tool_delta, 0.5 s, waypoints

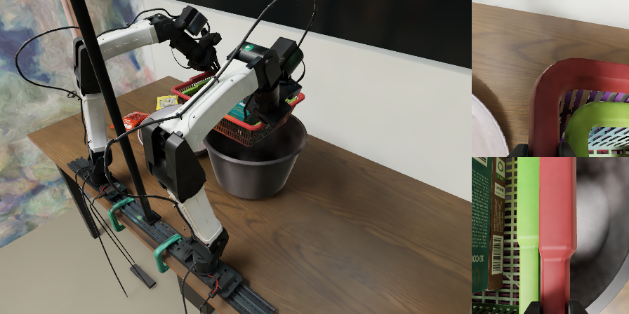R 88 418 663, 13 82 55, 72 30 -62, 13. L -60 426 995, 60 70 39, 74 -30 -61, 13. Camera 759, 1 64 77, 100 -1 0

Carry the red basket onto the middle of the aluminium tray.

R453308540496505507487 L547323457493500505487
